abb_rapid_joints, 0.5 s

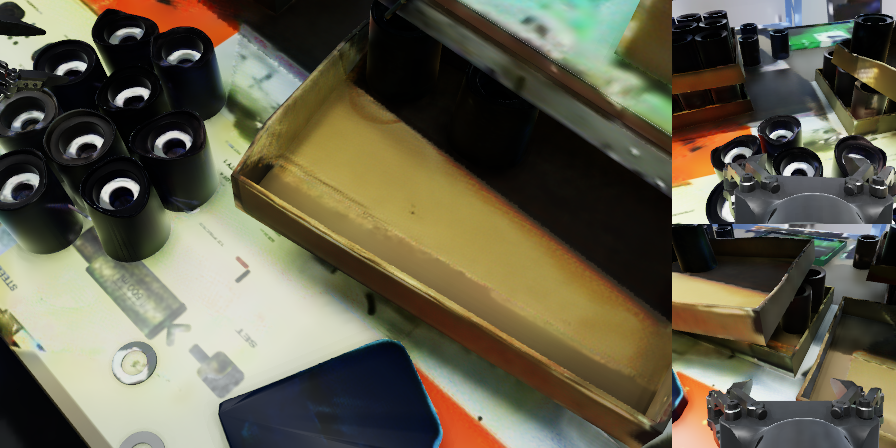R joints 78 -48 -106 108 31 -33 -46, 405 -447 184, 73 31 -61, 37 -93 -3, 89. L joints 88 -50 -67 -113 -21 40 44, 431 413 226, 78 -29 -56, -37 -93 -3, 88. Camera 199 -221 816, 39 31 -87, 63 -78 0
T_ROB_R: MoveAbsJ [77.5,-48.5,-105.6,108.4,30.6,-33.1,-45.5], vmax, fine, tool0;
T_ROB_R: g_MoveTo 89.4;
T_ROB_L: MoveAbsJ [87.6,-49.9,-67.1,-112.9,-20.6,39.6,44.2], vmax, fine, tool0;
T_ROB_L: g_MoveTo 87.7;

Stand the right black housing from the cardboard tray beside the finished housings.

T_ROB_L: MoveAbsJ [83.3,-37.7,-42.8,-128.0,-52.7,41.5,-5.0], vmax, fine, tool0;
T_ROB_L: g_MoveTo 69.8;
